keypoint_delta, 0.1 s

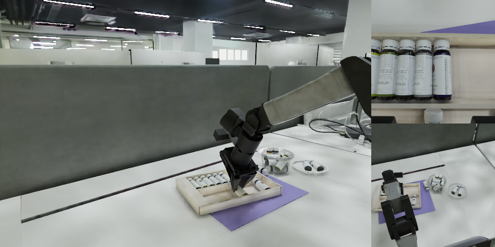R 154 351 655, -18 86 48, 93 -2 37, 20. Camera 377, 0 22 98, 100 1 0

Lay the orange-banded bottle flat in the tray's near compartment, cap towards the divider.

R500500500489500495512500504
